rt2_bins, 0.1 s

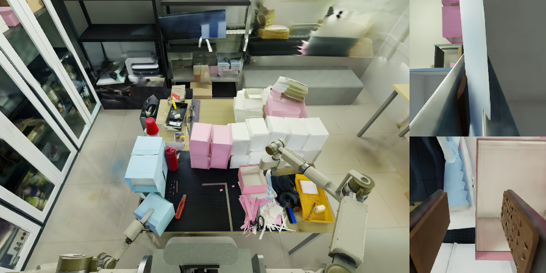R 609 -403 171, 0 0 -100, -9 100 0, 38. L 377 289 154, 86 -51 0, 0 0 -100, 3. Camera -59 -9 1301, 65 0 -76, 0 -100 0

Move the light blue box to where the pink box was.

0 128 128 128 128 128 128 141 128 128 131 128 128 128 253
